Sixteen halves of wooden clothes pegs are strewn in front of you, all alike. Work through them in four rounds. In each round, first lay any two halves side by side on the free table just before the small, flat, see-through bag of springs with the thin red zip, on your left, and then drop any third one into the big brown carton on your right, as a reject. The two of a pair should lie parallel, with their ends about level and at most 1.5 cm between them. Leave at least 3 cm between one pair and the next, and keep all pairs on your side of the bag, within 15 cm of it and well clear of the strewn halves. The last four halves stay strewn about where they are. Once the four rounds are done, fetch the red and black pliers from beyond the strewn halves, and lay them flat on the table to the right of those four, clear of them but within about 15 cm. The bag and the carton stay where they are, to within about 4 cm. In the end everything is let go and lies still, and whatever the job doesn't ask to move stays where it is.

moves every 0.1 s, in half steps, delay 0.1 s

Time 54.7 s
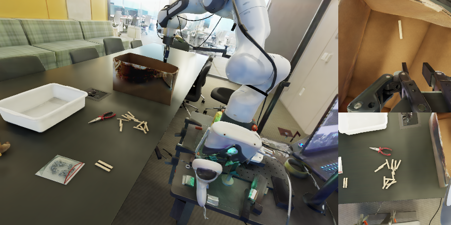C530 R505577555499600501509501400027e558481450

hold
R492498483500502502493
R482498469500504502493
R468498444500506502495
R454496423500510502500
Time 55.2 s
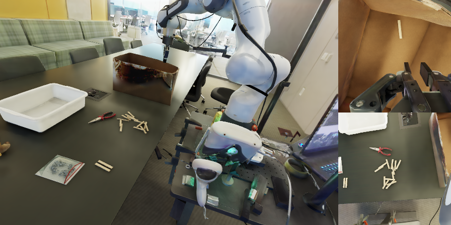C530 R504577554500600500508500400020e558481449

R453496419500510502500
R452494413503512503500
R454494412503514503500
R455496408503516503500
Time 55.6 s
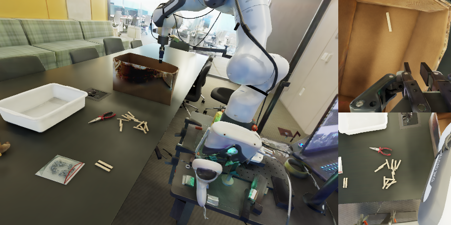C530 R496577543501600499503499400020e556477445

R467496426503514503500
R467502426505516503500
R465508424505518503500
R461512417505520503500
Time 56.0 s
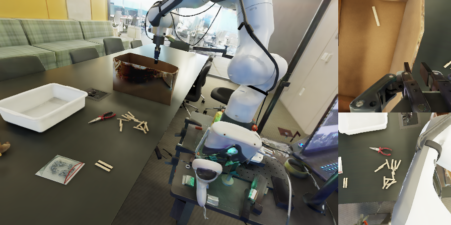C530 R490577533501600499495499400020e555473440

R468510430505516503500
R469520431505516503500
R471528433505520503500
R468540430505522503500
